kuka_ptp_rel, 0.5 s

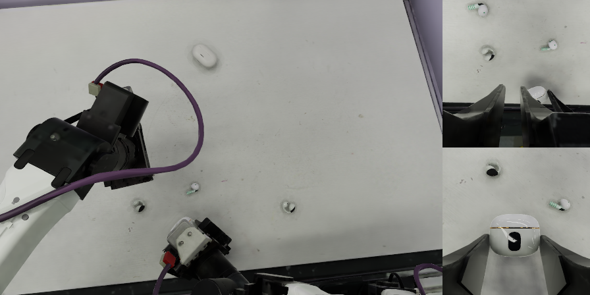R joints 78 94 36 25 36 17, 165 51 65, 71 55 -44, 64 -77 7, 53. L joints -33 96 84 -64 -4 -39, 277 119 150, 24 -6 -97, 11 -99 9, 16. Camera 135 -11 771, 27 -3 -96, -11 -99 0

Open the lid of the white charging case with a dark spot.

R: PTP_REL {A1 3.30, A2 7.05, A3 10.68, A4 -16.16, A5 20.67, A6 15.46}
R: GRIP(12.4)
L: PTP_REL {A1 -2.62, A2 8.16, A3 10.14, A4 -9.38, A5 6.91, A6 -2.03}
L: GRIP(15.8)
